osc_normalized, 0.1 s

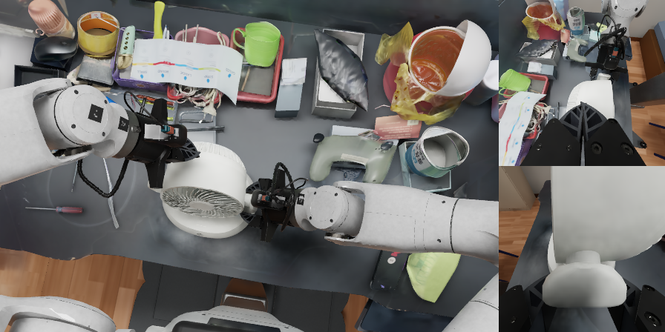R 254 26 74, 4 68 -73, 100 -6 0, 41. L 310 135 256, 8 -55 -83, -99 -15 0, 0. Camera 159 9 1038, 18 3 -98, 15 -99 0

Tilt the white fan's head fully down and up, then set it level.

[0.000, 0.000, 0.000, 0.000, 0.000, 0.000, 1.00, 0.002, -0.019, -0.039, -0.006, 0.000, 0.002, 1.00]
